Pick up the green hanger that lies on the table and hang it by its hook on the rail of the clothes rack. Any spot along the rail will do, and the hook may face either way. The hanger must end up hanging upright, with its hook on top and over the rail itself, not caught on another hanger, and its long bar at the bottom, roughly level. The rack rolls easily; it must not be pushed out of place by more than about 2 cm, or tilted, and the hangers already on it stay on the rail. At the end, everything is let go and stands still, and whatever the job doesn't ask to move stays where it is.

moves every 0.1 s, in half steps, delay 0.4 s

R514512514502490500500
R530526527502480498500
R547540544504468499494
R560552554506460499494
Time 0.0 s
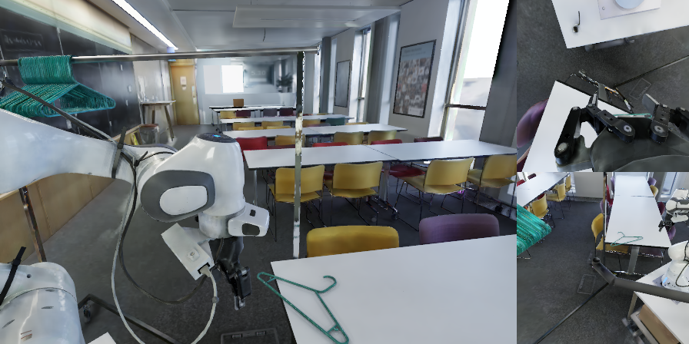C517 R482609372499600507439494579087e378521313

R557548550506464501500
R562548553506462501500
R566548555506460499500
R561540549506464499500
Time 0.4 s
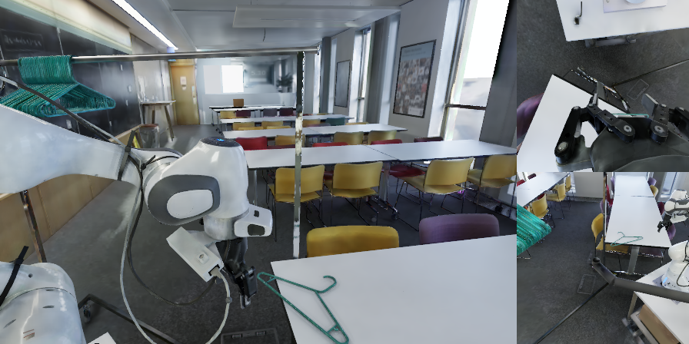C517 R485612376500600508432494573083e383519314

R563542551506462499494
R566546553506460499494
R557538548506466499495
R563542551506462499500
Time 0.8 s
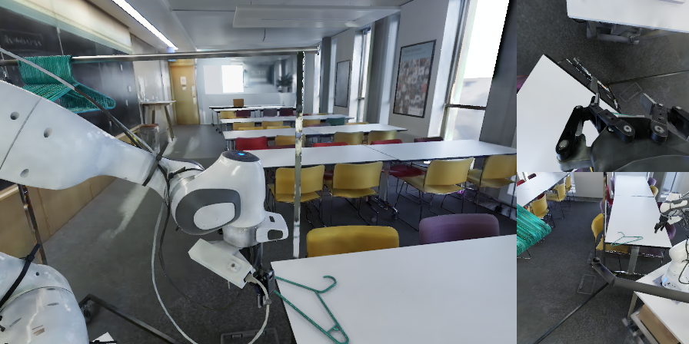C517 R492620383499599510419493558081e396514319

R566546553507458497500
R560538544507464497500
R563544547505464497494
R567546550507460497494
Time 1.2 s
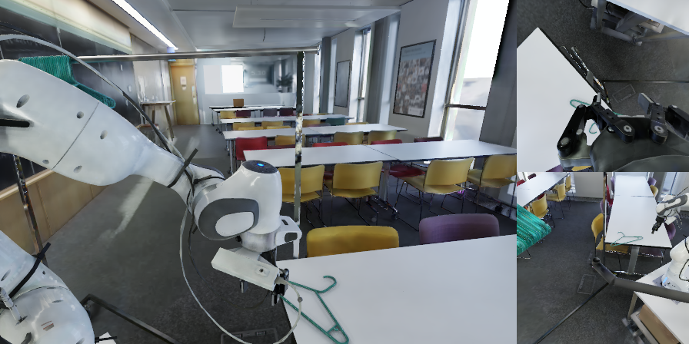C517 R499626390497599513410492542075e407511327

R558538544505466497495
R566542545505462495500
R569546550505458495500
R560540542505464495500
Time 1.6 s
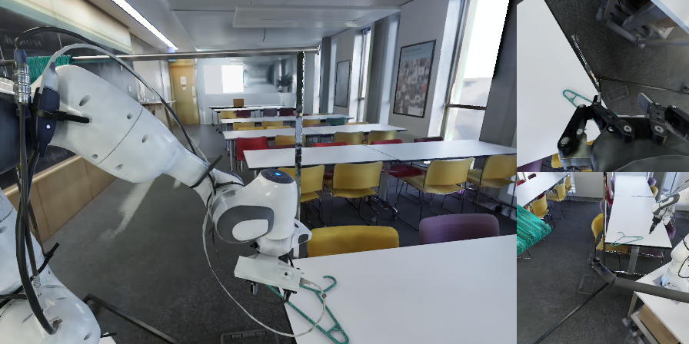C517 R506632397495599516403491525071e417510337

R566544545505462495494
R569548550505460495494
R560540544505466497495
R561544549505462497500
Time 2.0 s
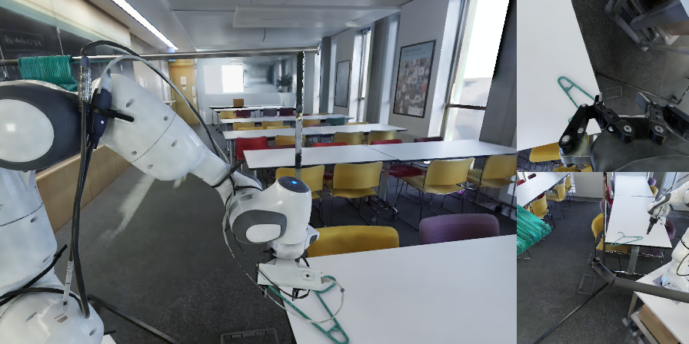C517 R512636402493598518401491508069e424511347

R560548554506458499500
R551540547506464501500
R557542548506462501494
R561546551508460501494
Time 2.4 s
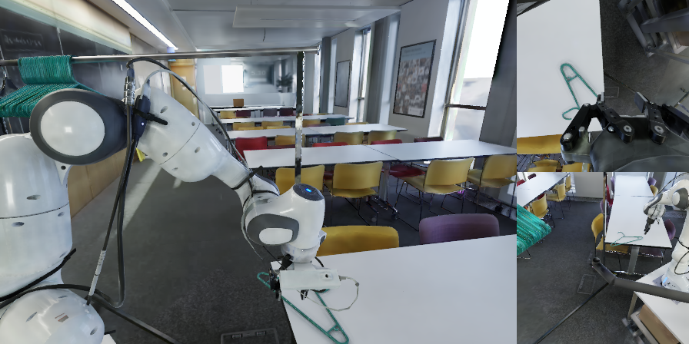C517 R521643409493598519401495488062e432516361

R553538545508464501495
R555540546508464501500
R551538545508466501500
R547534544508470503500
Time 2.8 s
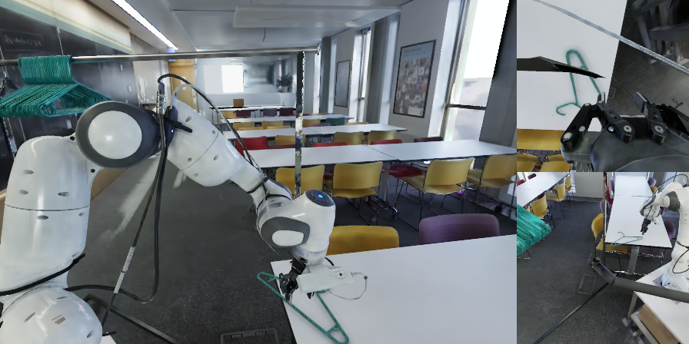C517 R527650416491598519405497470058e439522371

R542528539508474503500
R530520529506482503500
R524514524506484503494
R519510521508486503494
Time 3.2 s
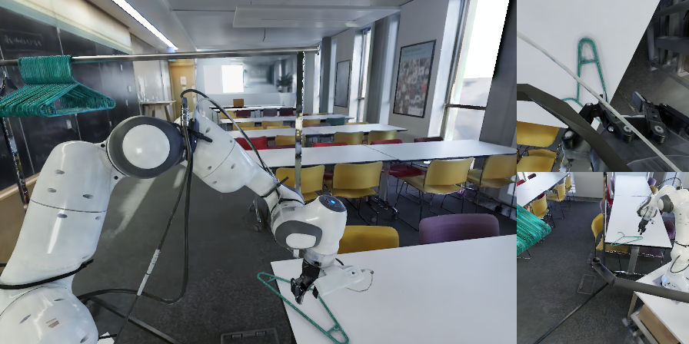C517 R534656422489598519411498454056e446529378

R517508521508486503500
R515508519508488503500
R515508519508488503500
R513508518506490503500
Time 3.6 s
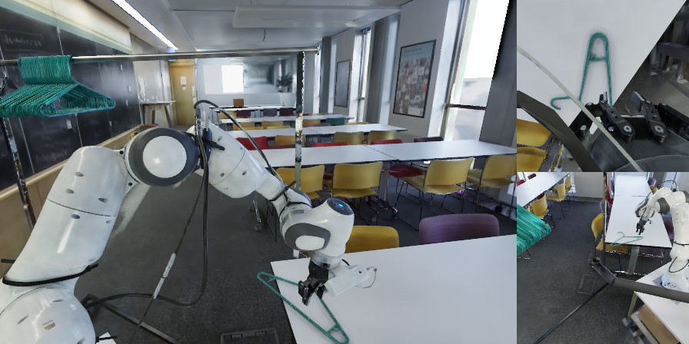C517 R539660425487598518416499446051e451534381

R513508518505490505500
R510504516505492505500
R506502511505494505500
R505500507505496505500
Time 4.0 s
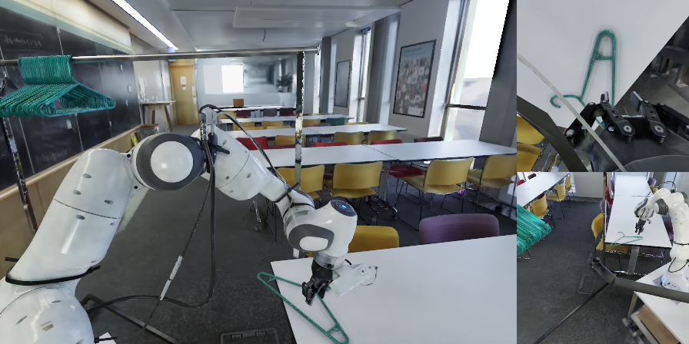C517 R541661427487597518419500442049e453536382

R501498504505496505500
R499496504506496503500
R499496504506498503500
R499496504
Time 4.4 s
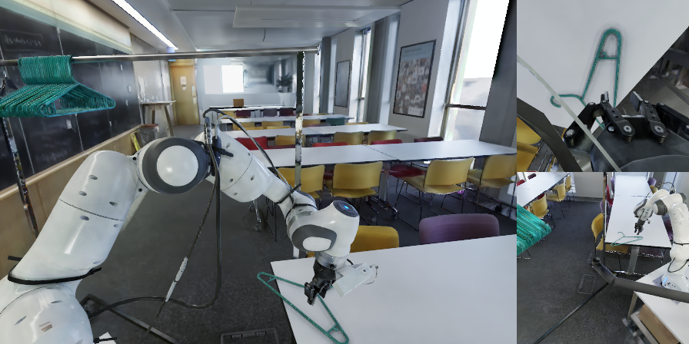C517 R542662429486597518420500440049e455538383

hold
hold
hold
hold
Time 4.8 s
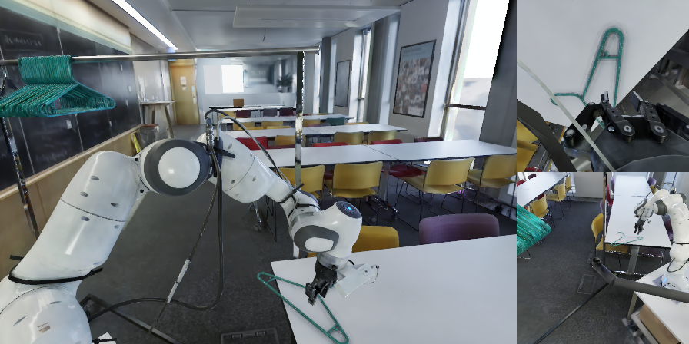C517 R543662429485597520421500439049e456539382

hold
hold
hold
R497530493
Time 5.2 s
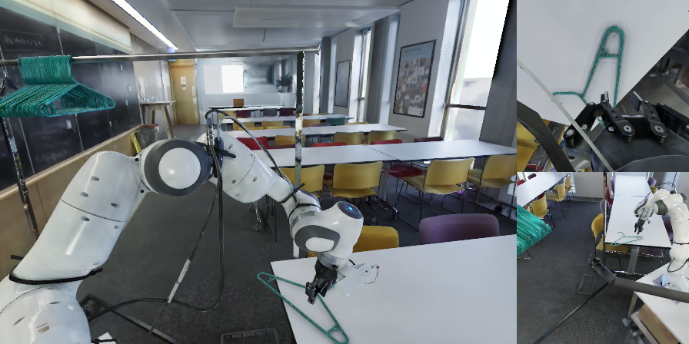C517 R543662430484597521421500438049e456539382

R496558489
R496580485498500500491
R499588484498500498491
R502580486499502496493
R506566491
R507544495501502494500
R509532497501500494500
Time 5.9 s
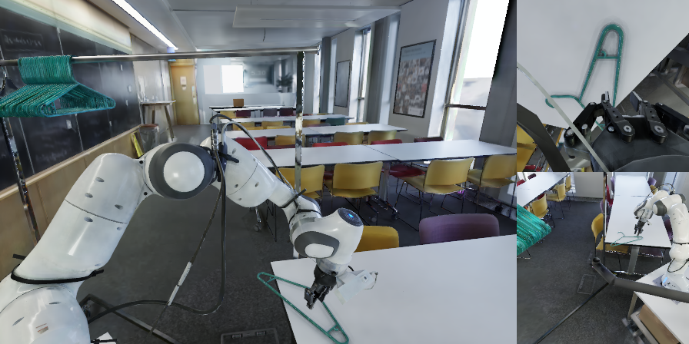C517 R541668429482596521421498438043e458541383

R510526500501500494500
R510524500501500494500
R512524500501500494500
R512526500499500494500
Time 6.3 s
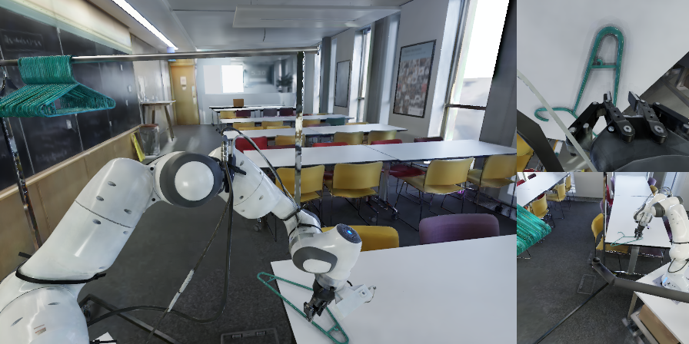C517 R540678427481596520421498439040e461546385

R512526500499500494500
R512526500499500494500
R514520500501502494500
R514514500501502494500
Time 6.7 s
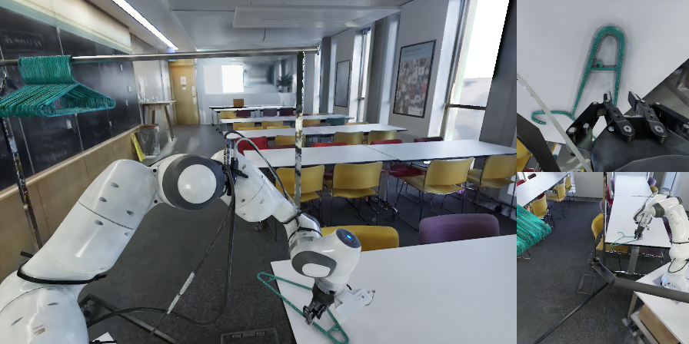C517 R540681427481596520421498438040e462547385

R514508500501500494500
R514504500
R512504502
R512504502
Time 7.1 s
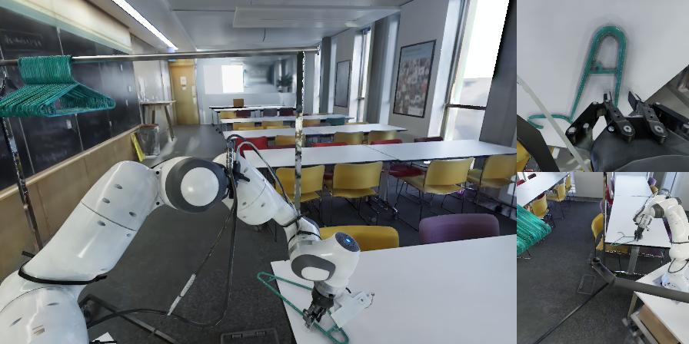C517 R540683427482596520421498438040e462548385

R508504501
R506504499
R502504498
hold
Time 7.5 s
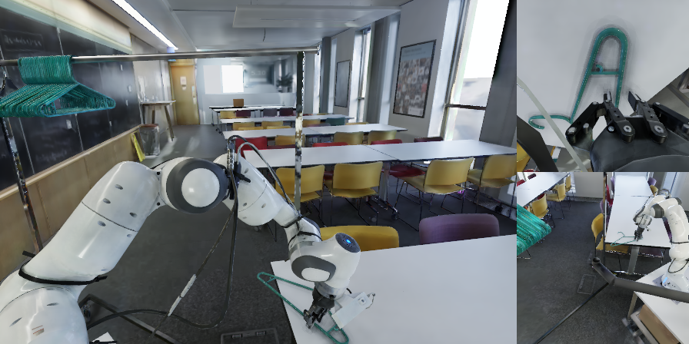C517 R541684427482596521421499438040e463549385

hold
hold
R500500498500500500460
R500500498500500500460
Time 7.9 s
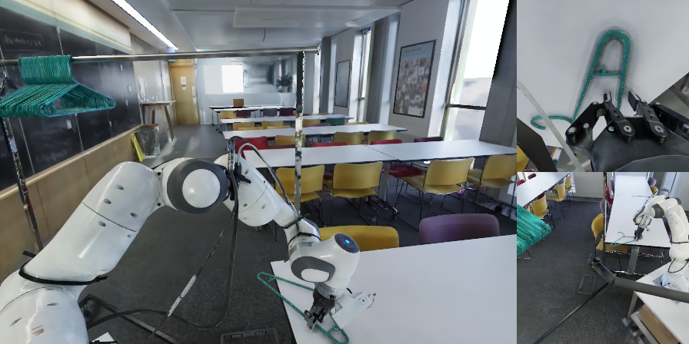C517 R542684427484597521421500438040e463549385

R498500498500500500463
R494496497498500502473
R494498497498500502483
R494498499498500502492
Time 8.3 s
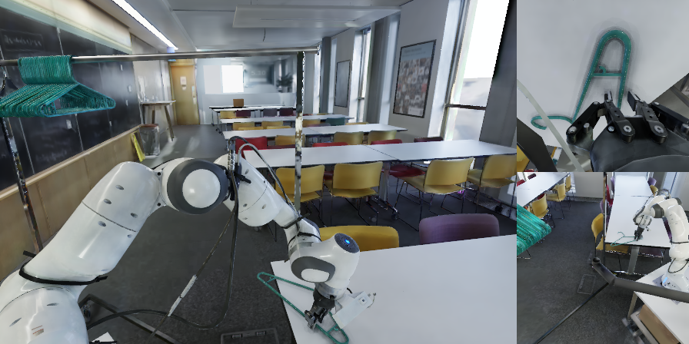C517 R542684427484597521421500438032e463549385

R494498499498500502492
R494498499498500502492
R494498499
R494498499
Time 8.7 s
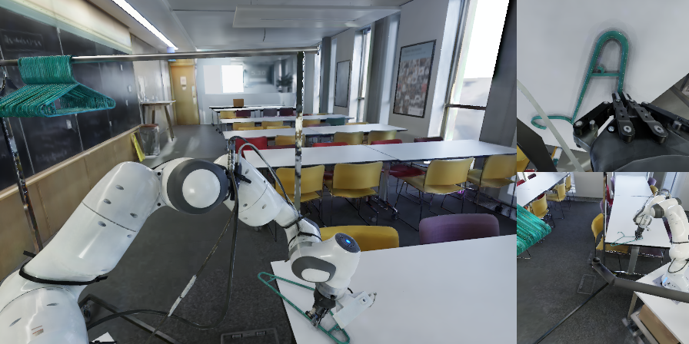C517 R542684427484597521421501439008e463549385

R494498499
R494498499
R494468499
R492440499
R487396504500502498492
R480358509503504494492
R461334516504508488492
R452368506504506490492
R436372508504508487492
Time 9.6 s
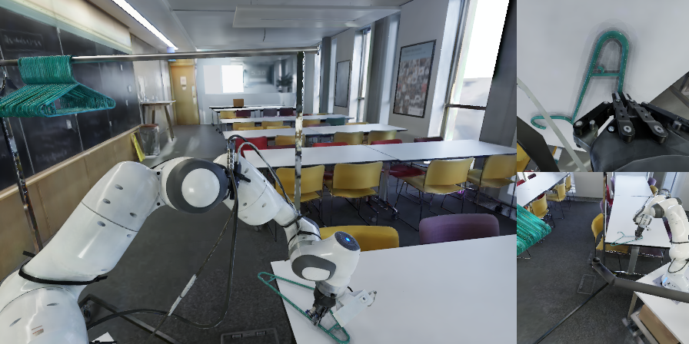C517 R543682428485597520421500438008e462547385

R425380514506512477492
R415376523507516467492
R403368533508518461492
R393362535511520459492
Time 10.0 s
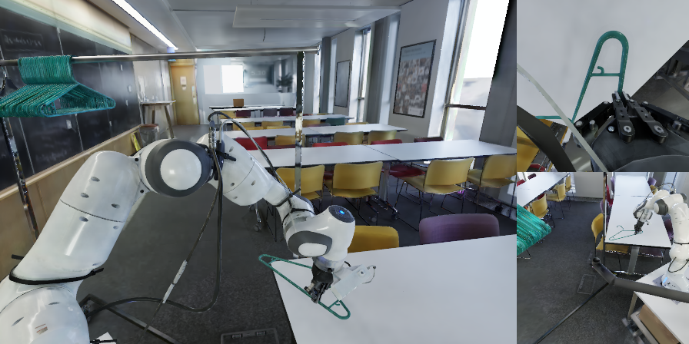C517 R542663432490597523420506440008e454537381

R391360533513520458492
R392362529515520458492
R401372522517520460492
R419402509517516472492
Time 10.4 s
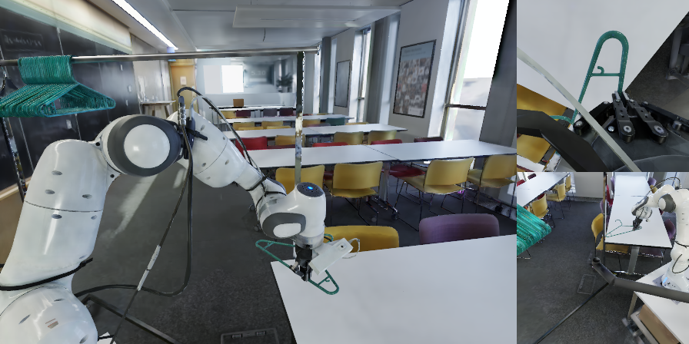C517 R534647439508596525419521445008e441525376

R430416507516514476492
R447432501513512480492
R450426510514514476492
R456432511513512480492
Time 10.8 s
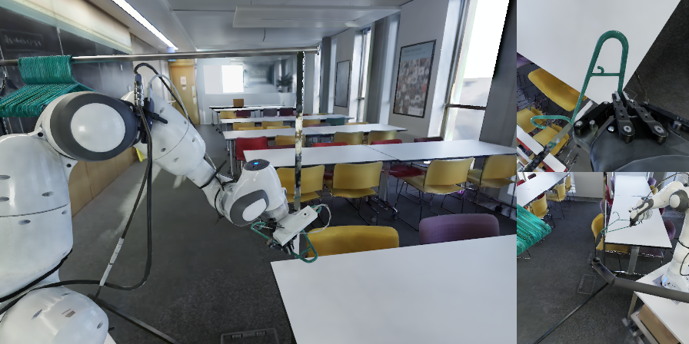C517 R522629448531591527422541453008e427515365

R446416520516514476492
R458428511513512480492
R451412516514516474492
R444396519513520468492
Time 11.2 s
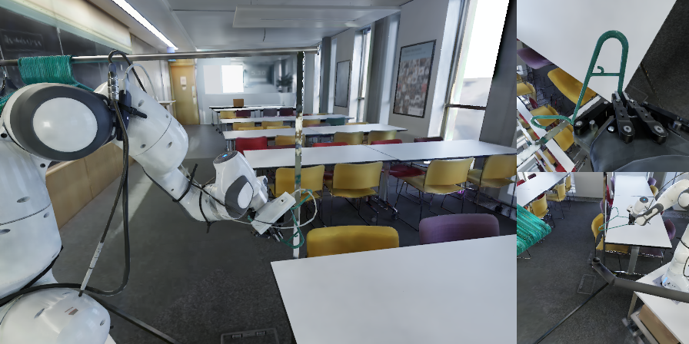C517 R515620450543586528425551458008e423512356

R437376528513522460492
R433360536514524454492
R435350540516526450492
R437352540518526450492
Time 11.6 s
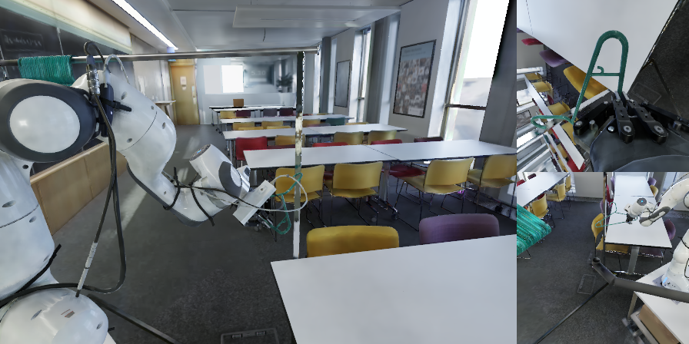C517 R508611456553578532430562464008e419511351

R436356542518524452492
R436358544516524452492
R436360546516522454492
R435362550516522454492
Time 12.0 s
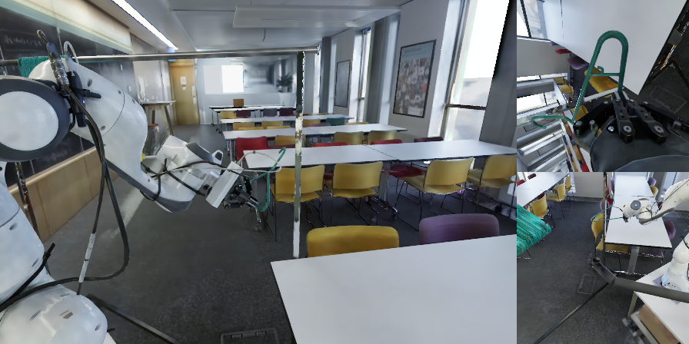C517 R497595463571564530442577473008e411510345

R436366554515522456492
R436370558515522456492
R437378565515520458492
R438382567515520460492
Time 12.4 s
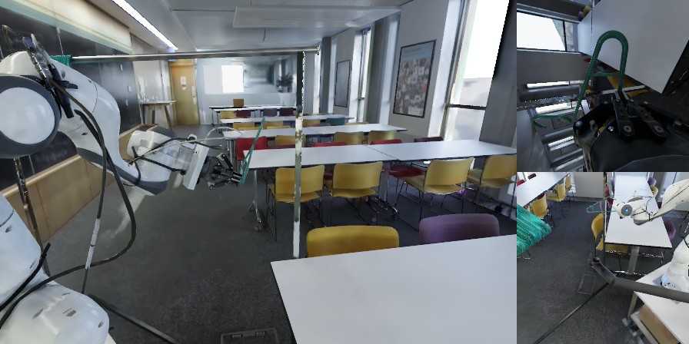C517 R484573471589539525464592485008e406510344

R447398562511518467492
R456412556511518471492
R477446541507514483492
R493474527506510491492
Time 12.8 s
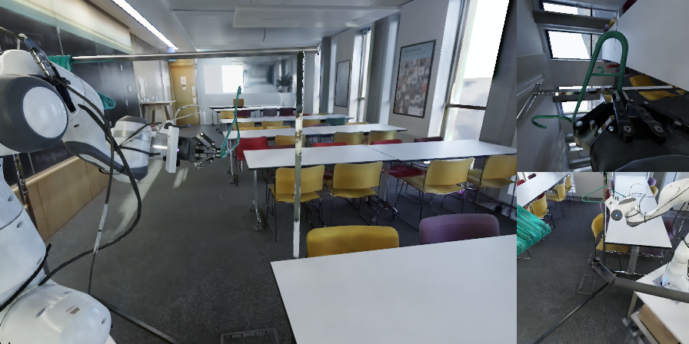C517 R472552477597515519485599494008e404510349

R504492515503506496492
R507496505
R506494501
R506494499
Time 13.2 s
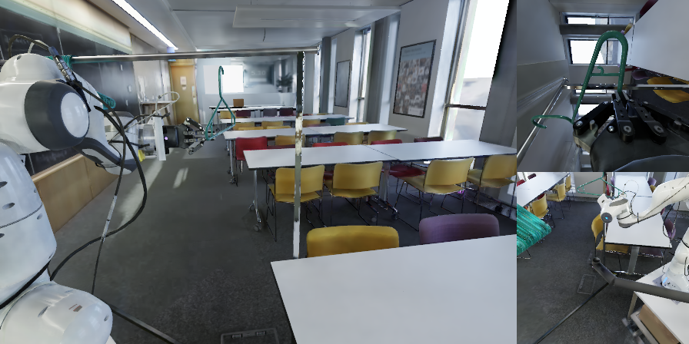C517 R464540484599501514499600499008e405511358

R504496501
hold
hold
hold
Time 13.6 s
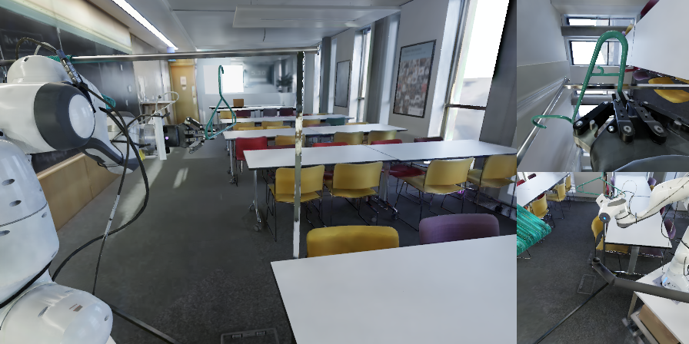C517 R465539485599500513500600500008e406512360

hold
hold
hold
hold
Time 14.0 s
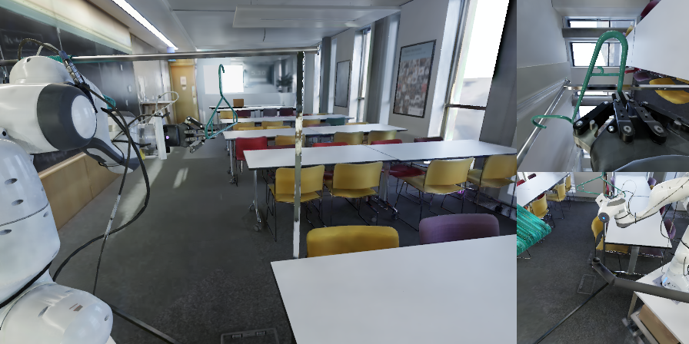C517 R465539486599500512500600500008e406512361

R500470502
R499440506500502500492
R498400512
R495374515498504500492
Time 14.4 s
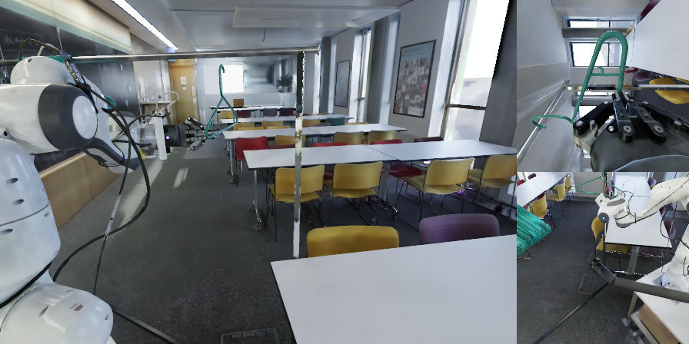C517 R465539486599500511500600500008e406512362

R496370534
R500378551496504499492
R506422576494504501492
R513462593494504501492
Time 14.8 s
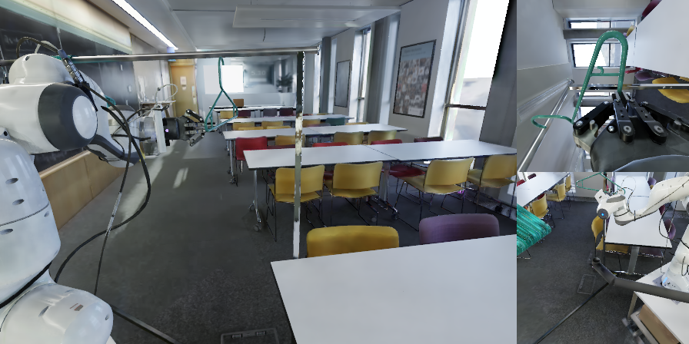C517 R465533487599499511501600502008e406512362

R514494587493502503492
R515520582493502503492
R511528569495502503492
R507524554
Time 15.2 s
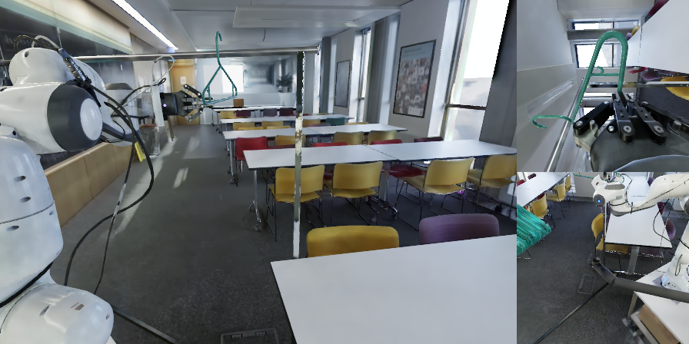C517 R464512492599497510502600503008e407513366

R504524537
R500524522
R500522512
R499516506
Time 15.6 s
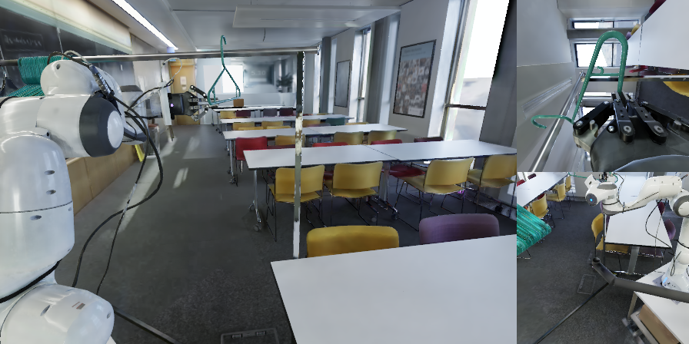C517 R467515503600498509502600502008e410518377

R500514502
R500516502
R500518500
R500522500
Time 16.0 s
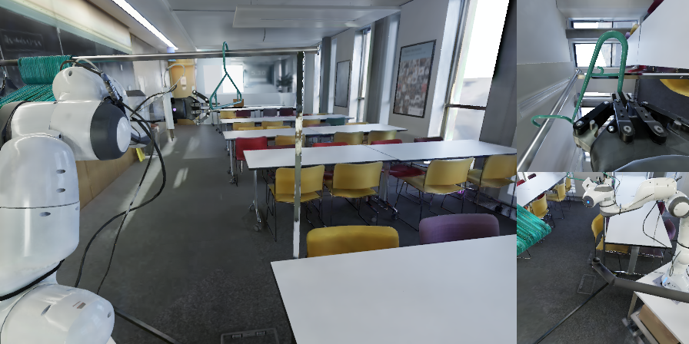C517 R467519506600498509502600501008e411520381

R500522498
R498516498
R499512496
R499506494
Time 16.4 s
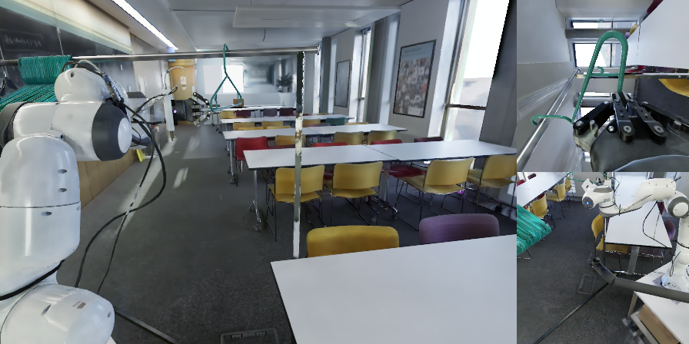C517 R467520507600499509501600501008e411520382

R499504494
R499504494
R499504494
R499504494
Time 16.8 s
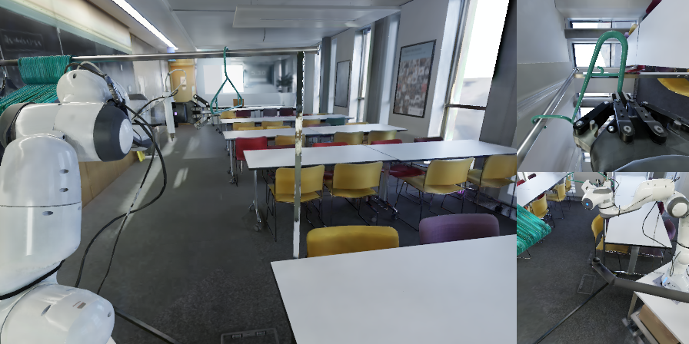C517 R467522508600499509501600501008e411521383

R499504494
R499502494
R499498494
R499498494
R499498494
R501498496
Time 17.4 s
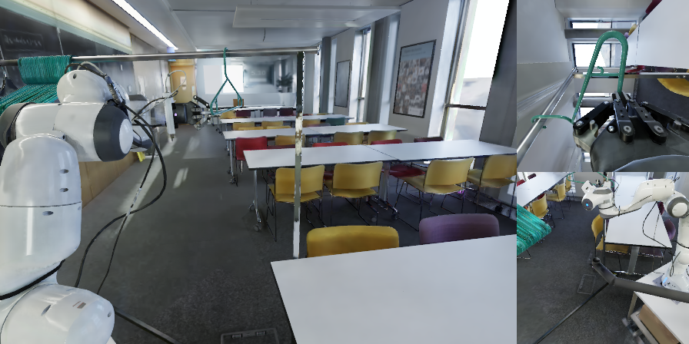C517 R467523508600499508501600501008e411521383

R501498496
hold
hold
hold
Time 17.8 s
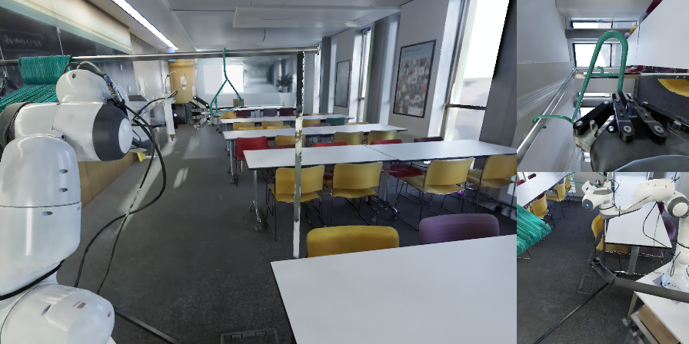C517 R467523507600499508501600500008e411520382

hold
hold
hold
hold
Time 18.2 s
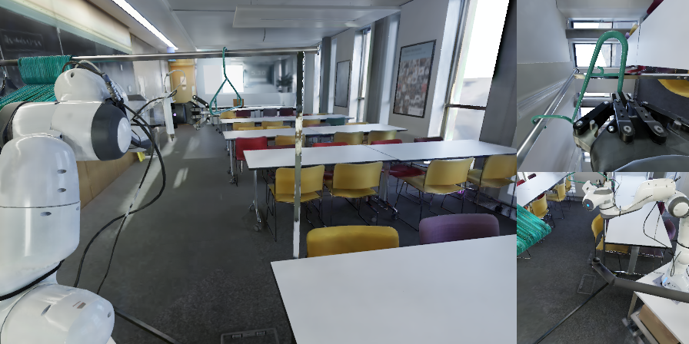C517 R467523506600498508502600500008e411520382

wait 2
R501502504500500500532
R501502504500500500532
R501502504500500500531
R501502504500500500521
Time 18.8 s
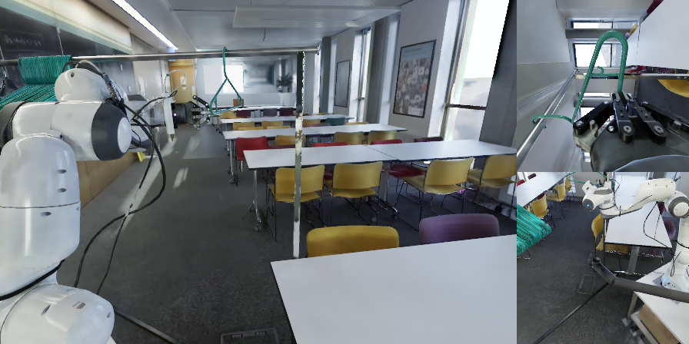C517 R467523506600498508502600500008e411520381

R501502504500500500512
hold
hold
hold
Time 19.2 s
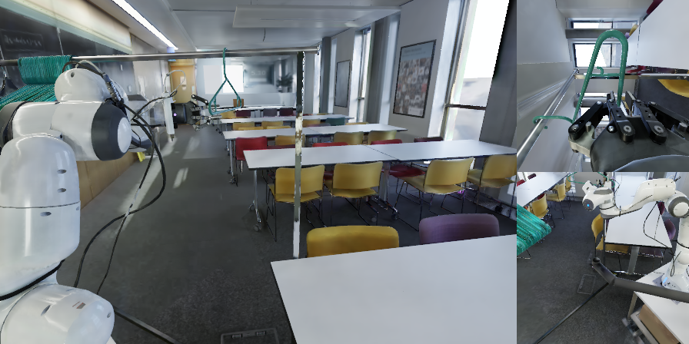C517 R467523506600498508502600501028e411520381

hold
hold
hold
hold
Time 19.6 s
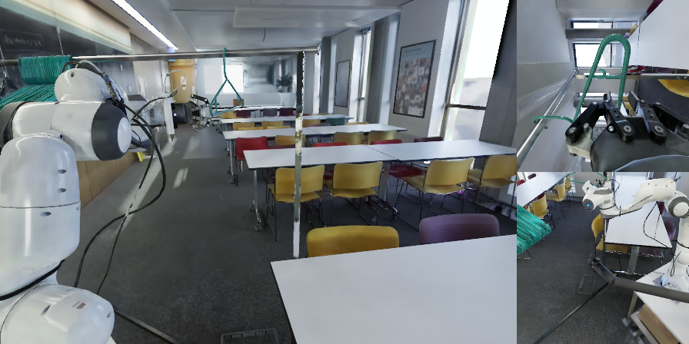C517 R467523506600498508502600501040e411520381

hold
R472498499500500500506
R444496497500500500506
R422496493500500500512
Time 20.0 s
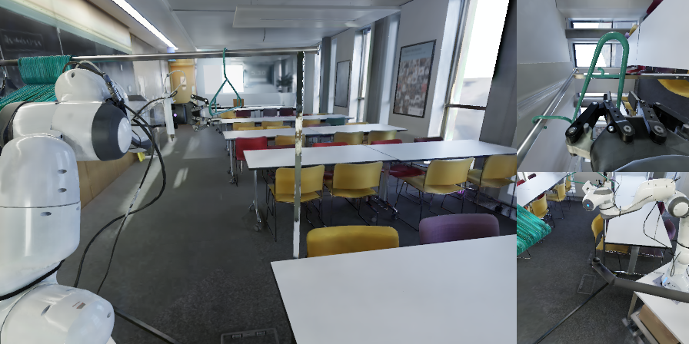C517 R467523507600498508502600500040e411520382

R413498488500502500508
R419498485500504500506
R438500484
R452502484500506502506
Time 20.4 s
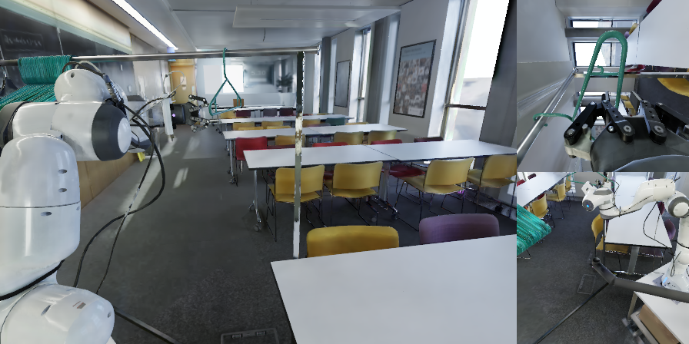C517 R464523507600499510501600500047e410520382

R464504486500506502506
R468504487500506502500
R470504487500506502500
R472502487500506502500
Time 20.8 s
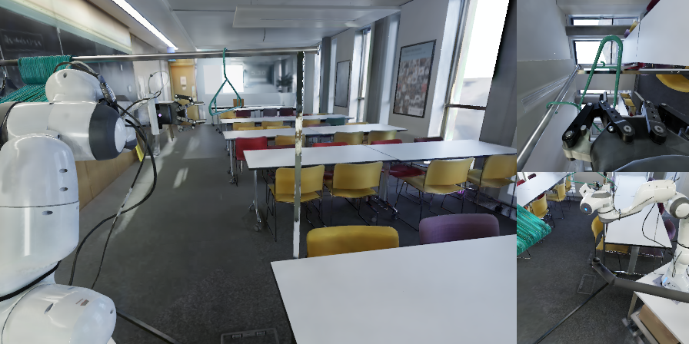C517 R453523507599498511502600501055e408520382

R472502487500506502500
R472502487500506502500
R474502488500506502500
R480502489500506502500
